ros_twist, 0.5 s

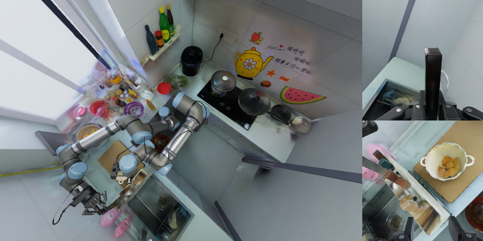R -549 370 419, -34 37 -86, 94 16 -30, 50. L -746 476 470, -64 -73 -22, -74 53 41, 17. Camera -372 -5 1201, 27 3 -96, 2 -100 -3

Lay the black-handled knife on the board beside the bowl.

right_twist: {linear: {x: 0.000, y: 0.000, z: 0.000}, angular: {x: 0.00, y: 0.00, z: 0.00}}
right_gripper: {position: 0.050}
left_twist: {linear: {x: 0.023, y: 0.019, z: 0.034}, angular: {x: 0.03, y: 0.02, z: 0.01}}
left_gripper: {position: 0.000}
